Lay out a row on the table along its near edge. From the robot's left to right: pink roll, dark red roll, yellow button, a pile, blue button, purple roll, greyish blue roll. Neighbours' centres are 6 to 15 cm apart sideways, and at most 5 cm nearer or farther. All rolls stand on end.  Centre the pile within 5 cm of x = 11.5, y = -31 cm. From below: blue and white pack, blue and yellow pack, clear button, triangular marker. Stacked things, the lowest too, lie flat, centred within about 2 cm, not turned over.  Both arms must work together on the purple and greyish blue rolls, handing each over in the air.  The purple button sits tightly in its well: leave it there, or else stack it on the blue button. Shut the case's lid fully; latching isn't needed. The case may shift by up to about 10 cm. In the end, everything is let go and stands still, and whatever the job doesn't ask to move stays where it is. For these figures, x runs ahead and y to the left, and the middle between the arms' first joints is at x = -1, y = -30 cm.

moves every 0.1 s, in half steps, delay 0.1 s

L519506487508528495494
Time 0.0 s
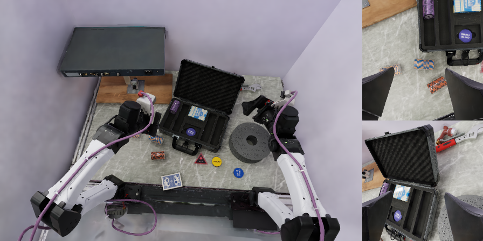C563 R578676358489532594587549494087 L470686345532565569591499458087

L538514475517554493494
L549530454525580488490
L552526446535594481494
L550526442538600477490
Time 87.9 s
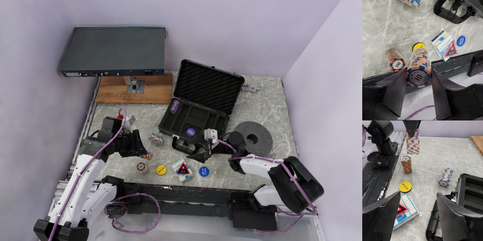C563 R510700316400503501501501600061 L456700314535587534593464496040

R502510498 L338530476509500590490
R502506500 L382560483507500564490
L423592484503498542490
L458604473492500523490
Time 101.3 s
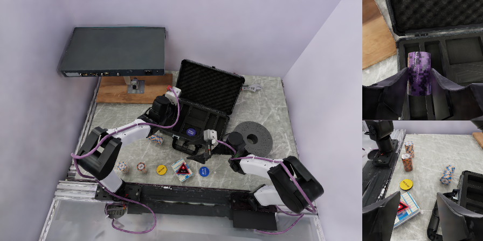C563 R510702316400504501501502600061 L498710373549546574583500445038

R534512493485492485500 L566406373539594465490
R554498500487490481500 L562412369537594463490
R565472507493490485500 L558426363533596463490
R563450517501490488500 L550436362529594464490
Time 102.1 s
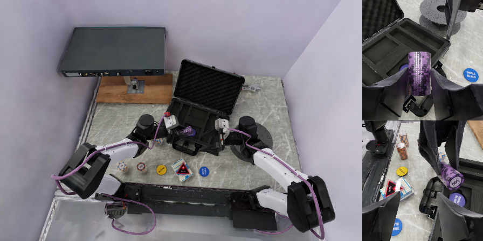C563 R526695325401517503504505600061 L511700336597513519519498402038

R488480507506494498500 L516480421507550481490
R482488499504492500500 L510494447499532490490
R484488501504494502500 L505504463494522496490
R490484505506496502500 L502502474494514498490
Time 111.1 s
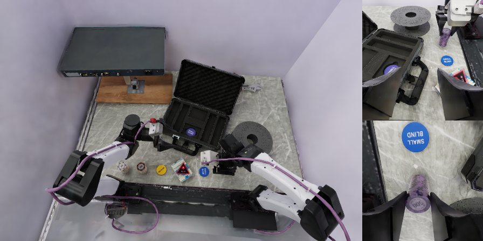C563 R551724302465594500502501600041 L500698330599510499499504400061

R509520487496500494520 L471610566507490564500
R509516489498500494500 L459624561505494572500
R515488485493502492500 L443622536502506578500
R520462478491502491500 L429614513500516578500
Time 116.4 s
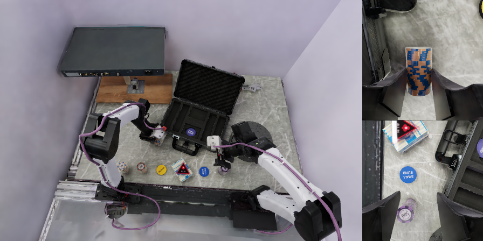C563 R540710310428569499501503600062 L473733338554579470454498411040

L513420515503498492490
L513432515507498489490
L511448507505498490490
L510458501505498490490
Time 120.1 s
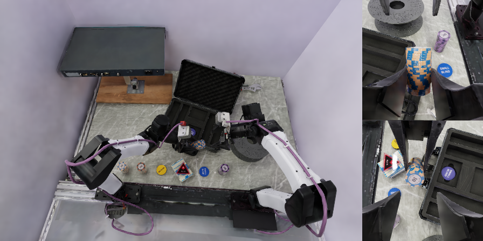C563 R535691326411546502504502600062 L524706323597521490491494401040

R484488495499496510500 L510466523515484483490
R485486493499496508500 L508466525515484485490
R487488491499494508500 L506468524515486485490
R487488489499494508500 L506468524515486485490
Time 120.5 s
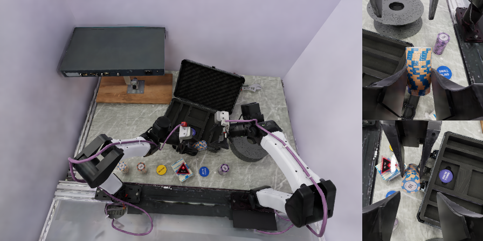C563 R534691327411545503504502600062 L524706323598520492493493400040

R489490489498494506500 L506468522515488485490
R493492492498496504500 L508466519517492485490
R496496494 L507464515517494487490
R500496498 L507468512515498489490
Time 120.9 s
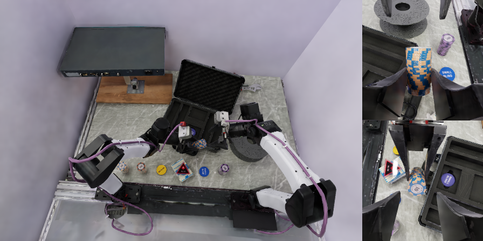C563 R533690326409542501502502600062 L524705325598518497498495400040

L506474506511500491490
L504478502508502493490
L502482500506502494490
L502488500
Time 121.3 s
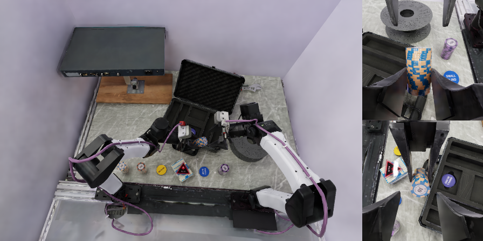C563 R532690326409542500502503600062 L525703326599515499499499400040

L502492498
L500496496
hold
L500500496
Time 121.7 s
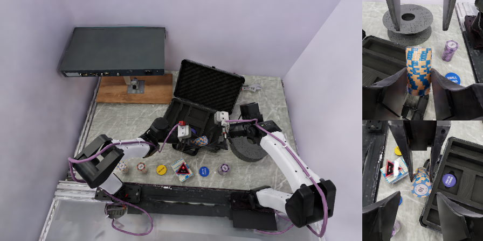C563 R533690325409542500502503600062 L525702327599513499499501400040

L500502496
R500498504 L500504496
R500498504 L500504498
R500498504 L500506498
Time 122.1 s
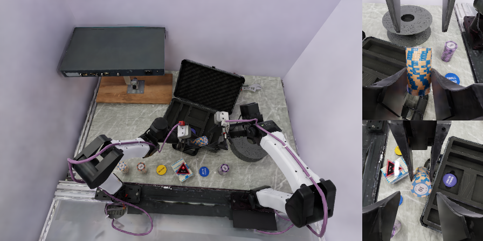C563 R533690325409542500502504600062 L525701326599513498498501400040

R500498504 L498506500
R500498504 L500504500
R500498504 L500506500
R493506513506502502500 L500506500
R484516521508504501500 L500504500
R473530520508504501500 L498504500
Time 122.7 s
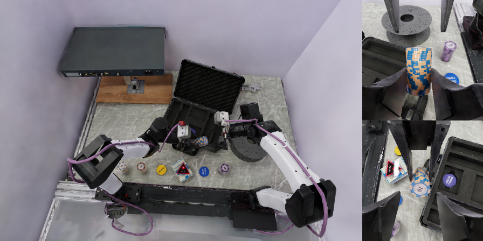C563 R532689326409541501502501600062 L525701326599513498498501400040

R469548510 L500504500
R472556502496504498500 L500504500
R478552500494504496500 L500504500
R486542501496504496500 L498504500
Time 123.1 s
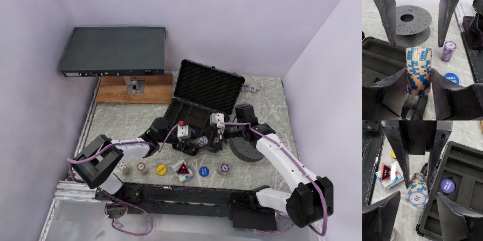C563 R527694326408540500501500600062 L525701326599513498498501400040

R492536501496504496500 L500504500
R496534498496504494500 L500504500
R498532498496502494500
R500530496496502494463
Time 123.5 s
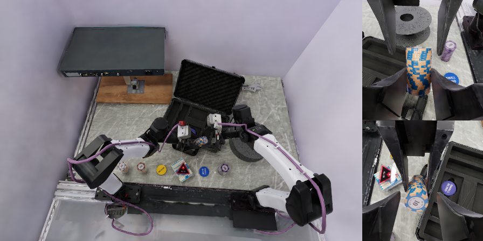C563 R526695327408540500501500600062 L525701326599513498498500400040

R504530496496502494463
R504528496496504496473
R504526500498504496487
R504526500498504496487
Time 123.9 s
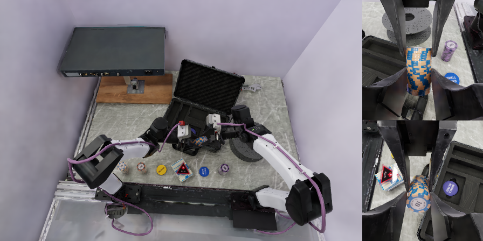C563 R525696326408540499500502600039 L525702326599514498498500400040

R504522500500502494486
R502516502502502496490 L500496500502500500523
R500508502504500498490 L500494502502500498523
R496496504506498504490 L500494502502500498520
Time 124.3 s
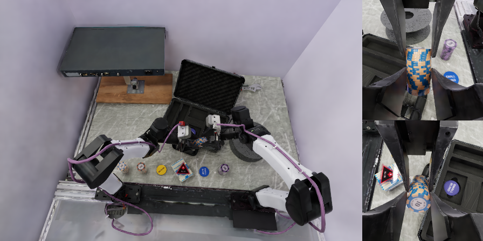C563 R526700326410543501503504600039 L525702326599513498498500400060

R486466505511492513490
R482454501513488517490 L471506494496504504500
R484454497513486517490 L447506488494506506500
R499454486509484511490 L425502494496502504500
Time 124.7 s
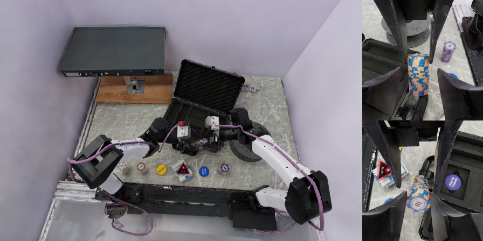C563 R527701326410544501503504600039 L524700325599511496496502400061

R516454475505484508490 L412504505496496506500
R541454457500482496490 L436516503494496506500
R560448449501480488490 L464526497493500509500
R584444441504476474490 L483536489491502511500
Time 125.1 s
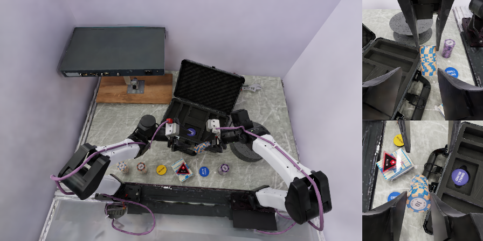C563 R532703322414550495499507600039 L515695327600509499498505400061

R605452430507474461490 L487538489491502511500
R628464418506470445490 L487536493491500511500
R645476409507468435490 L490534495491498509500
R652484412513468429490 L490530497491498509500
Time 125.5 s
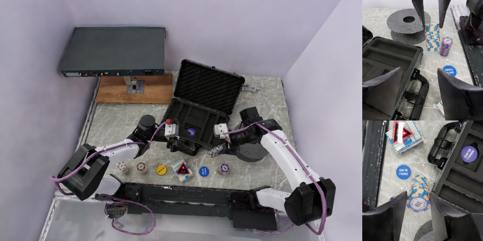C563 R549700315430571490490505599039 L514697326599511497496503400061

R652492418517468429490 L492522499494498506500
R635514434519474436490 L496512502
R620540447520480444490 L498506502
R579574460511488465490
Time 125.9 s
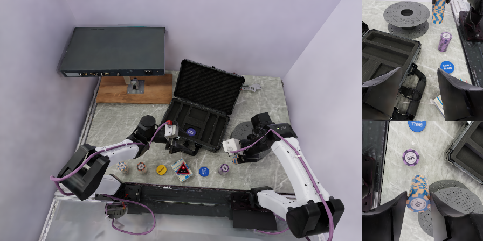C563 R569703307458590492479498598039 L513700326599514497497500400061

R544590477507494481490
R517578487502498494490
R505564490498500500490
R502530496
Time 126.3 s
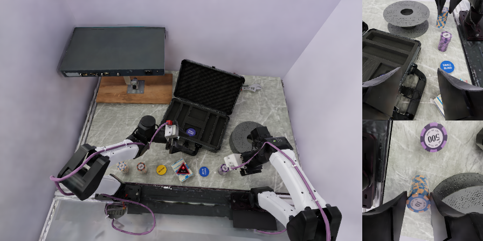C563 R575718301467594489476503597039 L513700326599514497497500400061

R500510500
R498494502
R498492500
R498492496
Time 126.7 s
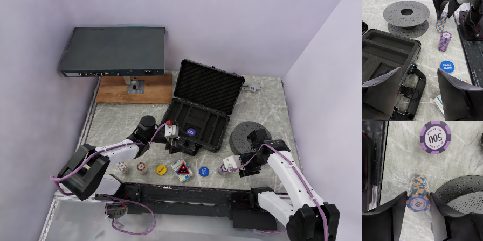C563 R575720301467594490476501597039 L513700326599514497497500400061

R500492494
R497492492
R497492492
R495492492
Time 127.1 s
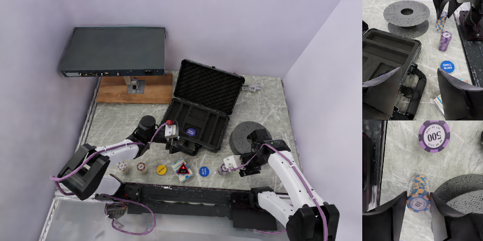C563 R575720301467594490477502597039 L513700326599514497497500400061

R496492496
R494492498
R494492502
R496494506
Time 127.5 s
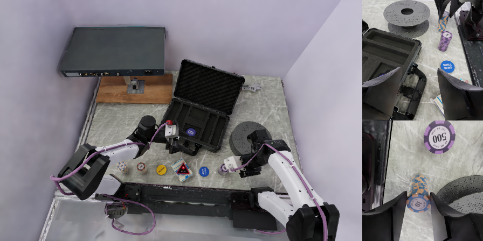C563 R575720300467594488476504597039 L513700326599514497497500400061

R497494508
R499496508
R498496506
hold
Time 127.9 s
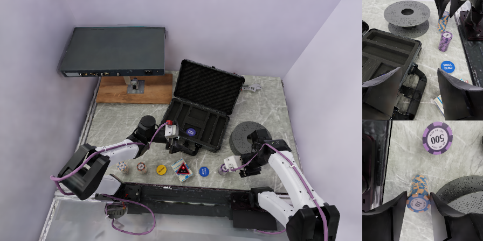C563 R575719300466593489476503597039 L513700326599514497497501400061

hold
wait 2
R492506503499496514490 L470492472488506505500
R484512503498492530490 L442484444479510510500
R488522503496494532490 L399458415483514507500
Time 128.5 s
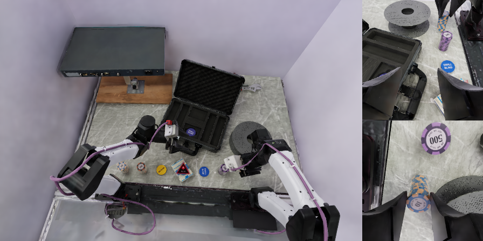C563 R575719301462592490477501597039 L510700325599516498498497400061

R492534499494496529490 L376436395490518501500
R491536491493496519490 L376460399496516496500
R493540485493498513490 L387498406496512496500
R493534483493498509490 L423528434490510501500
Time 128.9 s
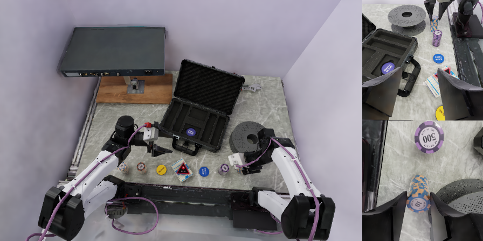C563 R575722302453588489477500597039 L491688317599513501500506400061

R495532482492500507490 L450528456488506501500
R495528482492500505490 L479516465490508499500
R494530480492498505490 L494500472494510496500
R494530480492498505490 L500494476496510496500
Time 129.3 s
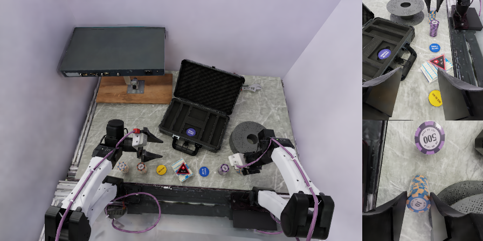C563 R575722302452587489477500597039 L485693315599515502502502400061

R494530480492498505490 L502492478496510496500
R494530480492498505524 L502490480496508496500
R494528480492498503524 L503488482496508496500
R496528480492498503521 L503488484498508496500
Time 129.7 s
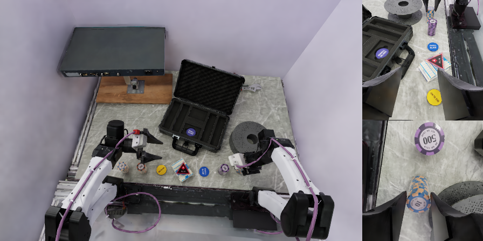C563 R574724302451586488477500597060 L485693313599515500500500400061

R497518482494498500500 L503486490500506496500
R498484478490500501500 L502486494
R498452470486500501500 L502488500
R496426478490502501500 L500492500
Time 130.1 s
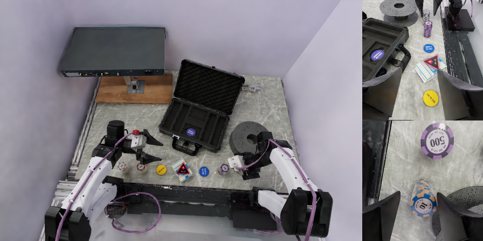C563 R574725299451586484476504597062 L485692312599513497498500400061

R495408492496504502500
R494414529500520506500
R492426557503534510500
R494448601503556516500
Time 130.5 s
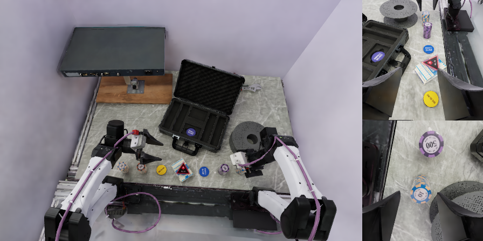C563 R573714303448585489480500598062 L485692312599513497497500400061

R494464635504572522500
R496472661506582528500
R495472675508584531500
R496462681509582537500
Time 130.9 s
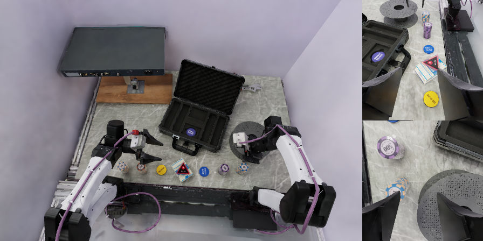C563 R573713324439578510518502598062 L485692312599513497497500400061

R496456685509580541500
R500448687510576547505
R502442686510572553505
R506434686509566560507
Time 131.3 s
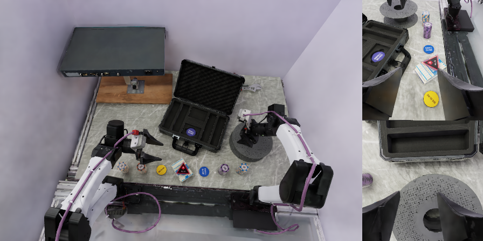C563 R573712344433568530547508588066 L485692312599513497497500400061

R510426686509562566500
R514418677509554569507
R517412671510548573505
R520406657508538576508
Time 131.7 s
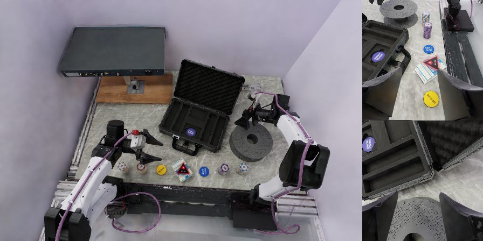C563 R575709366427548549566528570073 L485692312599513497497500400061

R525402649506530578505
R532408628502520576507
R539412611502512574505
R537426593499506562505
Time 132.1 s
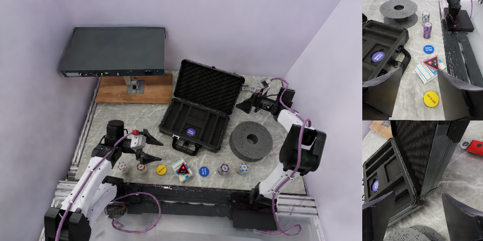C563 R579704384423523559561555558081 L485692312599513497497500400061

R532438582498504552500
R510454577502502532500
R490466575507500517500
R486466557511500507500
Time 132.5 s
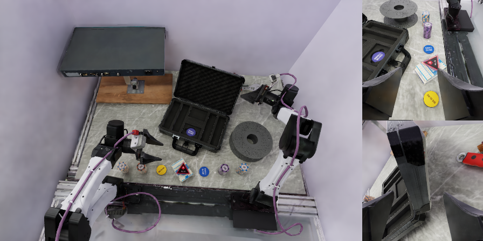C563 R584704394421510560548571552083 L485692312599513497497500400061

R487462541512502501500
R488460527512502499500
R492460525514502497500
R494462523514502497500
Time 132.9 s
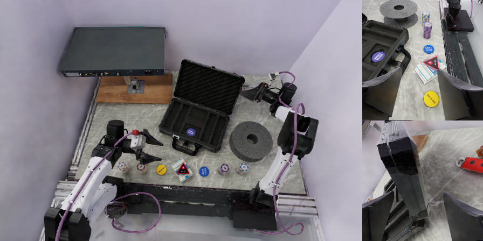C563 R583704396420508560546572552083 L485692312599513497497500400061

R494462523514502497500
R494466521512502497500
R495478516508502497500
R501490510
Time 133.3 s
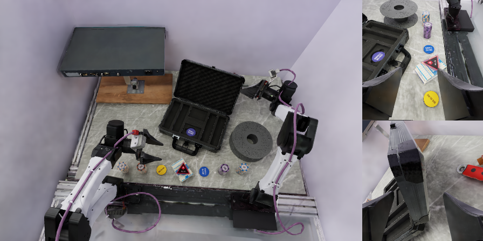C563 R581700399420506560547569556083 L485692312599513497497500400061

R504496506
R504500502
hold
hold
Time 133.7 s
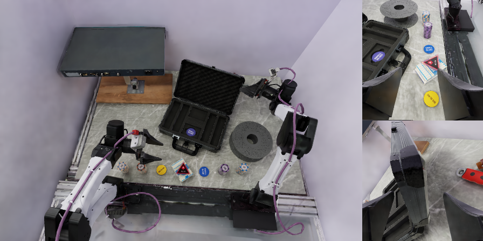C563 R582700400421506561548568556083 L485692312599513497497500400061

hold
hold
R475500514498504500500
R446498530498506500500
R426504534500504498500
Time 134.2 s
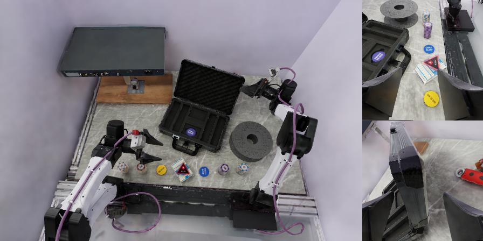C563 R580700401422507562549569554083 L485692312599513498497500400061

R414506531500500496500
R440498509509498485500
R471488488514498477500
R489468461523498466500
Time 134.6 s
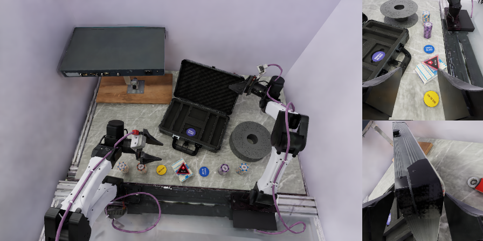C563 R567700403420509559549566557083 L485692312599513498497500400061

R489438439535498457500
R484422419543496453500
R473422412548492450500
R463430407550488450500
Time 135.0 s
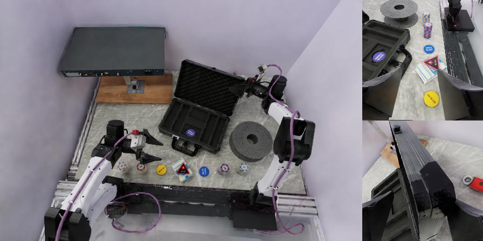C563 R568692395425516564562547562084 L485692312599513498497500400061

R454442401552484452500
R452460397549482452500
R452476395547482454500
R454494397543482453500
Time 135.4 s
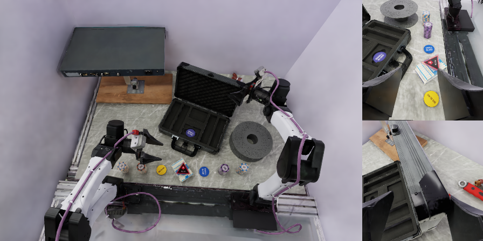C563 R563683382426518564567515573084 L485692312599513498497500400061

R456508397541484453500
R460524403536484451500
R463536405534484451500
R469550412530486450500
